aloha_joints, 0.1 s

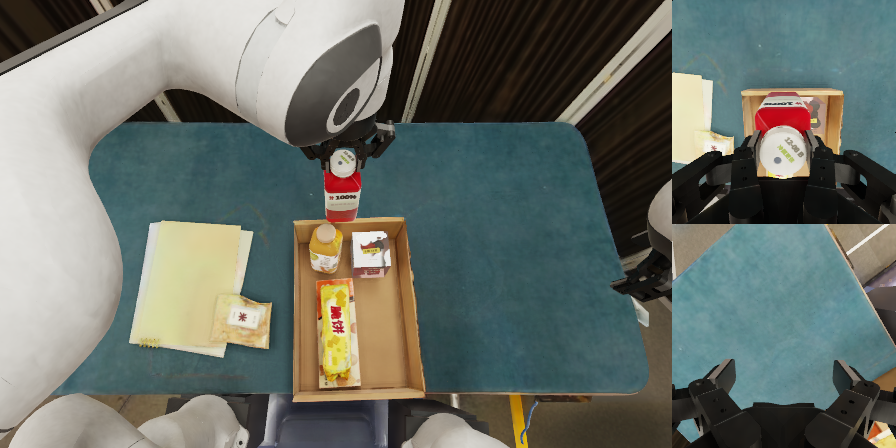R joints -28 -28 -3 -144 -2 116 46, 332 -458 321, 0 0 -100, -85 53 0, 85. L joints -29 -10 -1 -117 0 107 -81, 441 0 386, 0 1 -100, 11 -99 -1, 37. Camera 154 -7 870, 36 2 -93, 7 -100 1
[-0.505, -0.170, -0.014, -2.043, 0.006, 1.870, -1.415, 0.44, -0.495, -0.494, -0.060, -2.518, -0.032, 2.021, 0.811, 1.00]

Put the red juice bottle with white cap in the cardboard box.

[-0.541, -0.250, -0.065, -2.126, -0.017, 1.870, -1.491, 0.01, -0.495, -0.494, -0.060, -2.518, -0.032, 2.021, 0.811, 1.00]
